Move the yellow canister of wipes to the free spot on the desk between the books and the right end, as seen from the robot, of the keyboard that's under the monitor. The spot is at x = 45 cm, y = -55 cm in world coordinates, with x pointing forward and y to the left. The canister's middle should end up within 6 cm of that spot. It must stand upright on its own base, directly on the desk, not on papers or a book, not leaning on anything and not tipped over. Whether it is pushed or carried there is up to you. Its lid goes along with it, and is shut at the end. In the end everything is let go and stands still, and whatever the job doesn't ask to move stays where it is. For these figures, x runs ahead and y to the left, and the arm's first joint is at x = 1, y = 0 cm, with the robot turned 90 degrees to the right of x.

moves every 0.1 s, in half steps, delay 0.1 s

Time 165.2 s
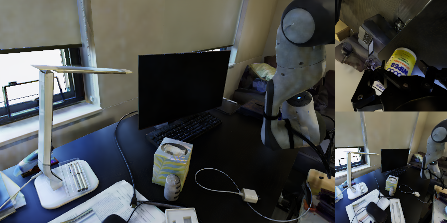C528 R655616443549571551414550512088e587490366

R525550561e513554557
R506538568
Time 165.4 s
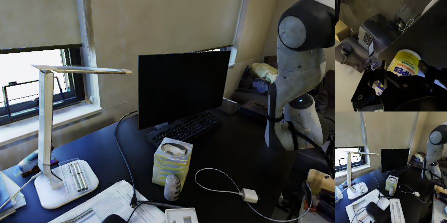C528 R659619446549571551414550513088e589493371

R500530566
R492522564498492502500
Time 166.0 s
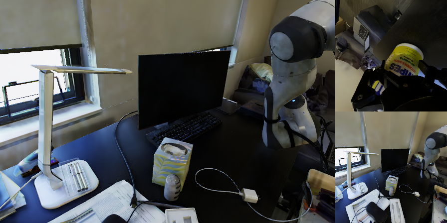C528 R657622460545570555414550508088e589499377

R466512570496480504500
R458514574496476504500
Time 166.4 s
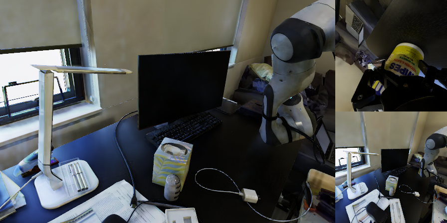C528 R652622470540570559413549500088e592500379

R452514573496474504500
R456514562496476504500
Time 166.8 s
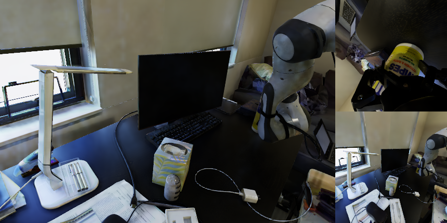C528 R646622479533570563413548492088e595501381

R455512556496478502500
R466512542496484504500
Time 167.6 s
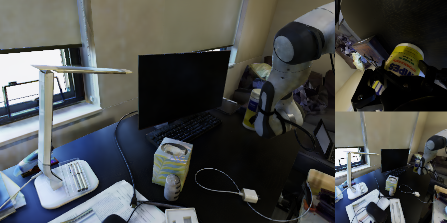C528 R638622489525570566414548481088e597503384

R483512517496490502500
R481510519496490502500
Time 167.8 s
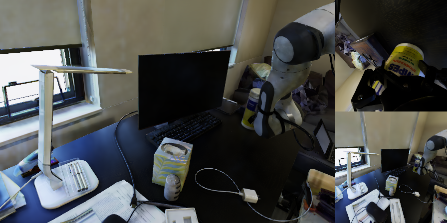C528 R637622490524570567415548480088e598503384

R481510519496490502500
R483510515496490502500
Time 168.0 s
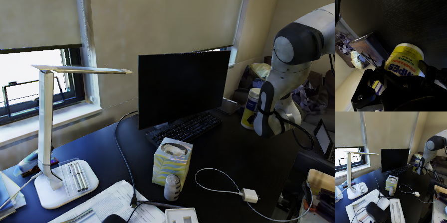C528 R636622490523570567415548479088e598503385

R487510511494492502500
R490510507494492502500
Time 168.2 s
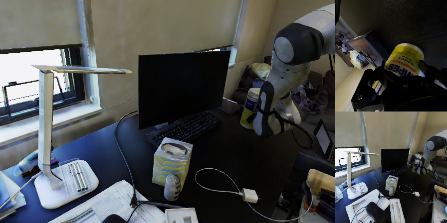C528 R636622491523570567415548478088e598503385

R492508508494494502500
R492508506496494502500
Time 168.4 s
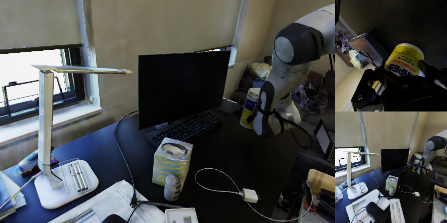C528 R636623491522570567415548478088e599503385

R494506504496496502500
R496504502
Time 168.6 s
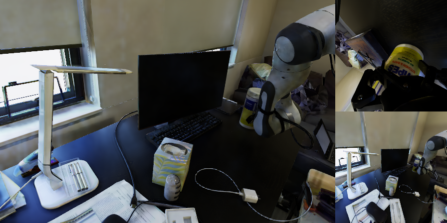C528 R635623492521571567415548476088e600503386

R496500500
R496498498
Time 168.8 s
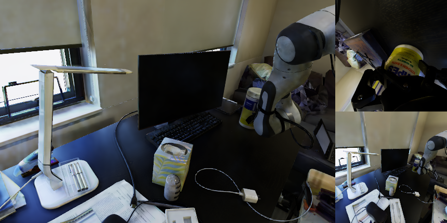C528 R635624492521572567415547475088e600503386

R496496496
R498496496
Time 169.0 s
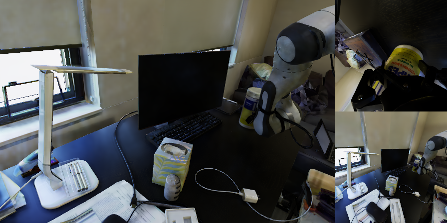C528 R635624493520572567415547475088e601503386

R498496496
R495486474
R493474454
R488448421
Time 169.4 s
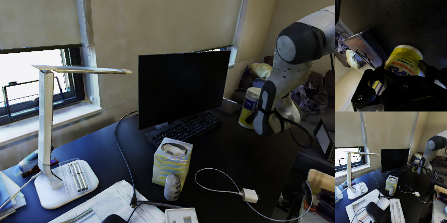C528 R634624492520572566415547475088e601503386

R488426397
R490404387
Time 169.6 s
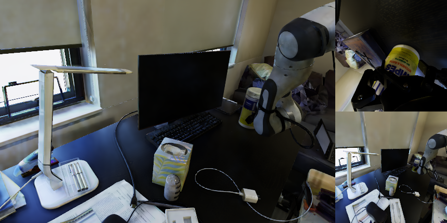C528 R633622489519572566416547474088e600500383

R496392386
R501402404
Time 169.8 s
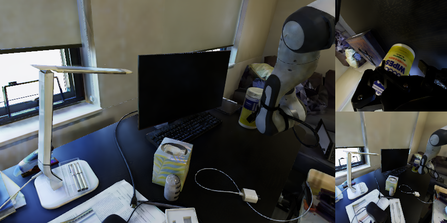C528 R630614481519572566416547473088e598492377

R507416418
R511446441
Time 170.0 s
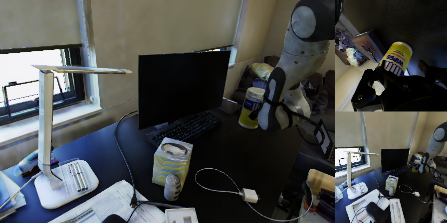C528 R629607476518572567416547473088e599486371

R516468459500506500500
R520484473500506498500
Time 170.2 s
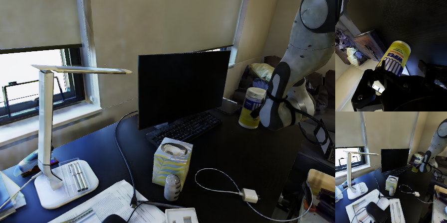C528 R628605473518572567416546472088e599483368

R521490481502506498500
R521490485502506498500
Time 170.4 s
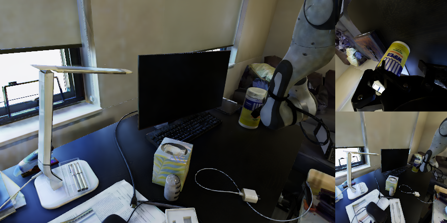C528 R629605473518573566416546472088e600482368

R519490487502506498500
R515490491502506498500
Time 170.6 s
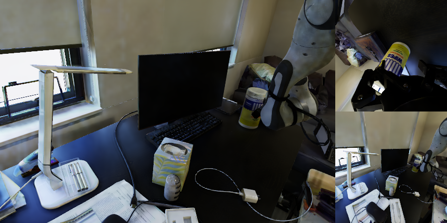C528 R630605472519573566416546473088e600482367

R506492494
R502494498
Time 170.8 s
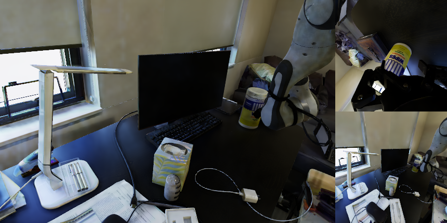C528 R631604471520572566415547474088e599481367

hold
hold
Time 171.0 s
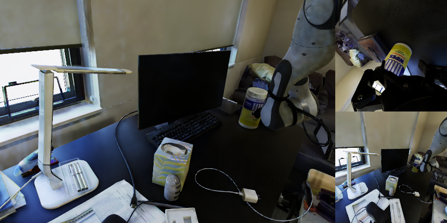C528 R631604471520572566415547475088e599481366

hold
hold
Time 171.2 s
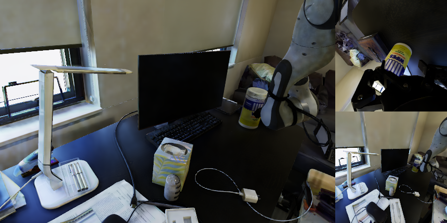C528 R631603471521572566415547475088e599481366

hold
hold
